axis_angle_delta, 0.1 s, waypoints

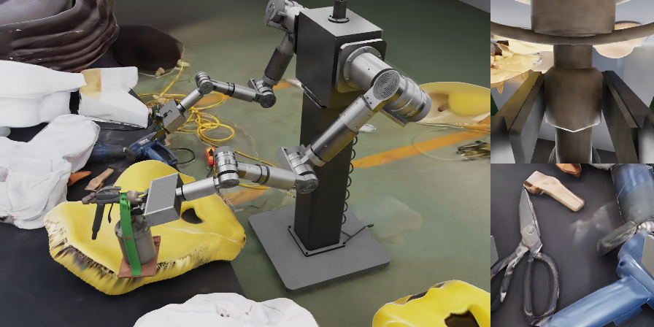R 616 -360 511, 80 -4 -59, -5 -100 0, 78. L 809 348 704, 90 -31 -32, 32 95 -2, 26. Camera 872 1474 1597, -28 -78 -56, -94 34 0

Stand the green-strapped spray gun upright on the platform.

right position: 0.0 -0.1 0.0; rotation: 0.23 0.07 0.97 0.3; gripper: 7.9
left position: 5.1 5.3 2.3; rotation: -0.02 -0.29 0.96 8.3; gripper: 0.0
